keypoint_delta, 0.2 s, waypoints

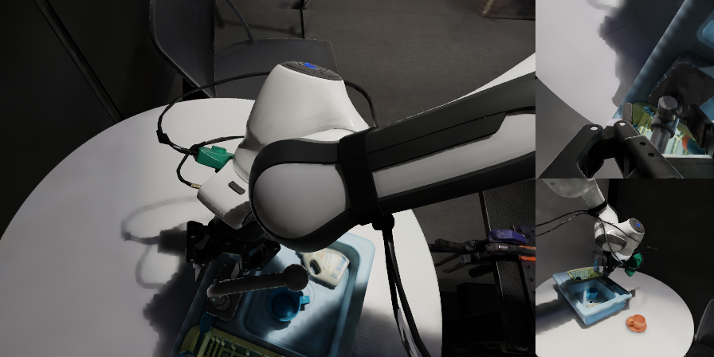R -77 560 110, -36 81 -47, 92 40 -2, 50. Camera 721, 0 89 45, 100 0 0

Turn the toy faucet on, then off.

R485487498504502501496499502
